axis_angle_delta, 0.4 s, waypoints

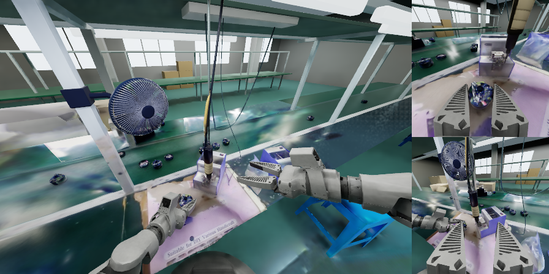R 377 -122 268, 58 70 -41, 75 -66 -6, 94. L 406 124 49, 80 -26 -54, -30 -95 0, 74. Base. Camera 48 25 629, 85 1 -53, 0 -100 -1

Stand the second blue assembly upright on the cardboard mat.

right position: 3.1 6.2 -2.8; rotation: 0.23 -0.22 0.95 14.6; gripper: 8.8
left position: -1.1 -0.6 -1.5; rotation: -0.63 0.34 0.70 0.4; gripper: 10.1
base: 0.0 0.0 0.0
